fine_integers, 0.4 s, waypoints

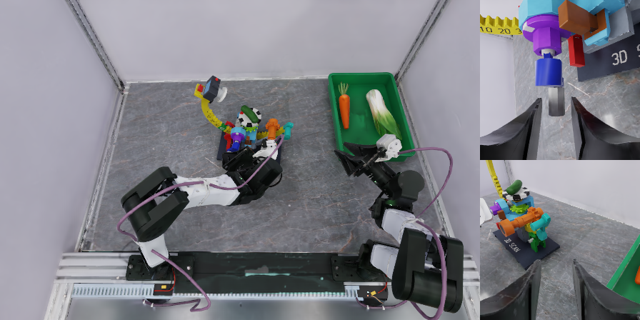R 295 -234 202, 75 64 15, 65 -76 0, 33. L 322 96 108, 91 26 -33, -12 -58 -80, 31. Camera -149 24 948, 48 4 -88, 1 -100 -4
29460,-23432,20179,-16585,-6080,-19231,3263,32237,9564,10820,-19702,7545,-11955,3104

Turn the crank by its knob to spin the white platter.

29459,-23429,20191,-16577,-6086,-19236,3252,32152,9710,11032,-19667,7489,-11953,3178
